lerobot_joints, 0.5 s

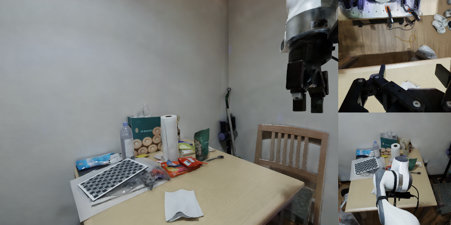R joints 0 -45 -7 -143 5 92 1, 288 -6 402, -10 17 -98, 10 98 16, 88. Camera 170 464 474, 81 -57 -15, -58 -81 -5
{"j1.pos": 0.0, "j2.pos": -44.7, "j3.pos": -7.3, "j4.pos": -143.1, "j5.pos": 4.7, "j6.pos": 92.2, "j7.pos": 0.7, "grip.pos": 100}

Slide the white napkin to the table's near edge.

{"j1.pos": 9.0, "j2.pos": -16.3, "j3.pos": -5.2, "j4.pos": -136.1, "j5.pos": 3.2, "j6.pos": 113.5, "j7.pos": -16.8, "grip.pos": 100}
